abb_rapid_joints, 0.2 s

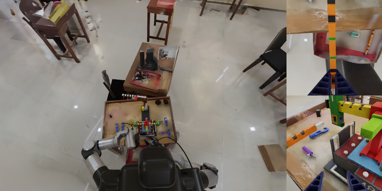R joints -11 -44 61 -117 44 24 -14, 318 8 104, 69 66 -31, 67 -74 -8, 35. L joints -53 50 -56 -127 64 97 9, 249 119 120, 3 -1 -100, -2 -100 1, 8. Camera 51 19 1338, 50 -1 -87, -4 -100 -2
T_ROB_R: MoveAbsJ [-11.0,-44.3,61.0,-117.5,43.9,23.8,-14.2], vmax, fine, tool0;
T_ROB_R: g_MoveTo 35.4;
T_ROB_L: MoveAbsJ [-53.3,49.7,-56.2,-127.1,63.9,97.3,8.6], vmax, fine, tool0;
T_ROB_L: g_MoveTo 7.7;

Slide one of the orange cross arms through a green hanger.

T_ROB_R: MoveAbsJ [-11.3,-44.4,61.3,-117.5,43.7,23.8,-14.4], vmax, fine, tool0;
T_ROB_R: g_MoveTo 35.6;
T_ROB_L: MoveAbsJ [-57.4,50.2,-60.0,-126.3,65.5,94.6,6.7], vmax, fine, tool0;
T_ROB_L: g_MoveTo 0.0;
